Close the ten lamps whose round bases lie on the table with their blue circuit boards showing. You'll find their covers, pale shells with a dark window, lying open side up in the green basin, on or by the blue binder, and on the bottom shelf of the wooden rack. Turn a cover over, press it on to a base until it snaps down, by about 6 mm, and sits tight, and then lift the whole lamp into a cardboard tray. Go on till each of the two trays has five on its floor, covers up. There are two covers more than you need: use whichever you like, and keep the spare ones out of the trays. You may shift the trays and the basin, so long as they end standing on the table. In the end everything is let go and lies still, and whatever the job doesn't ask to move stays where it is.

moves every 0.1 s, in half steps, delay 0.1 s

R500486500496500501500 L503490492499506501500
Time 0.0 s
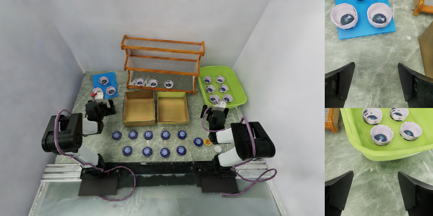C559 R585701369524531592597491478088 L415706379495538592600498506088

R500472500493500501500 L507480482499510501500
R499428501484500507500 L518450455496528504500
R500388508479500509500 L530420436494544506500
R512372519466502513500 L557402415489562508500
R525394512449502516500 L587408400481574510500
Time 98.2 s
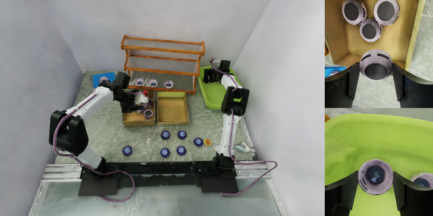C559 R591708444476564573595501531064 L460688364539589523508521403064

hold
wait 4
R500490500 L501508501
R499482499 L501516501497498503490
R499452496 L501542501490498504490
R497426494 L501568501484500507490
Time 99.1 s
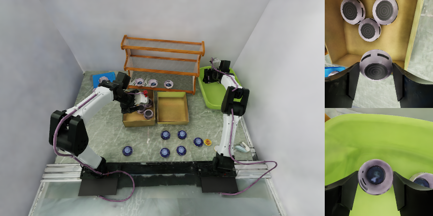C559 R591707443476565572595501531064 L460691364538590520508518402064

R493390476496502504490 L500592503479500509490
R488362462497502508490 L500602503477500511490
R479350426491504517490 L499590501481500510490
R469352399485504522490 L499576501486500508490
R450384370477504528490 L499552501491500505490
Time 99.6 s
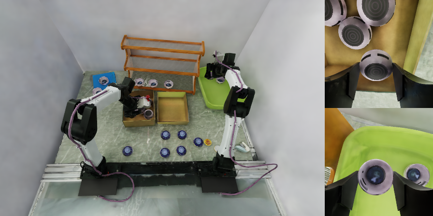C559 R588684436473563573595505530064 L460707363533594506507504400064

R436422356470504532490 L499538504494500506490
R418464348464504535490 L499528501
R405486350460506536490 L499522501
R390494354463504536490 L499514504
R378490359465504536490 L499510504
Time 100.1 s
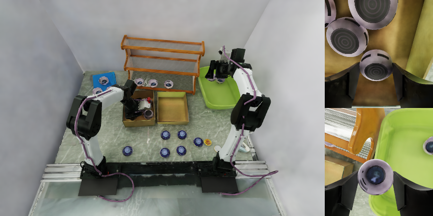C559 R574668406463567564593528525064 L460711363532595503507501400064

R388488375470504532490 L497512500
R405488392473506529490 L496512499
R432496424477506522490 L497510497
R453510445477504517490 L497510497
R472520468480504511490 L496510496
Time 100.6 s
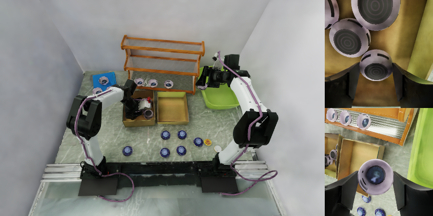C559 R559662390455566560589541521064 L460711364532595504507502400064

R481526480481502507490 L496510496
R486526486484502504490 L497508494
R489522488489500503490 L497506494
R490520490489500503490 L497504494
R492520491490500501490 L499502496
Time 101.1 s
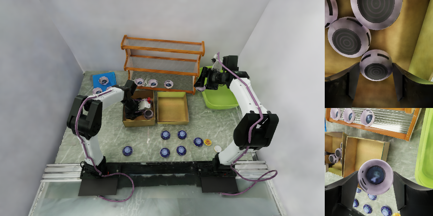C559 R558663388454567558588545518064 L459712364531595504507502400064

R492518494490498501490
R493516496493498501490
R497516497493498501490
R497514500
R499512501
